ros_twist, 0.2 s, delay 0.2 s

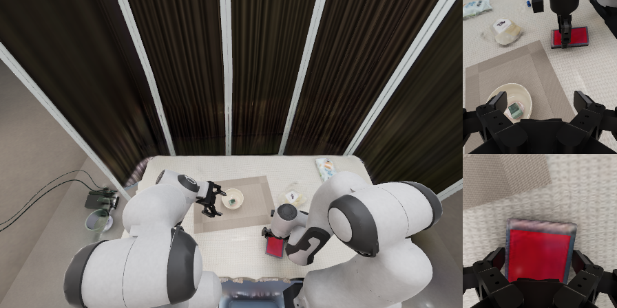R 254 -120 15, 1 -1 -100, -21 -98 1, 85. L 363 136 180, 0 -68 -73, -97 19 -18, 85. Camera -63 73 1067, 64 2 -77, -1 -100 -3

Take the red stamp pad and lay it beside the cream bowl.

right_twist: {linear: {x: -0.002, y: -0.001, z: -0.002}, angular: {x: 0.00, y: 0.01, z: 0.00}}
right_gripper: {position: 0.085}
left_twist: {linear: {x: 0.000, y: 0.000, z: 0.000}, angular: {x: 0.00, y: 0.00, z: 0.00}}
left_gripper: {position: 0.085}
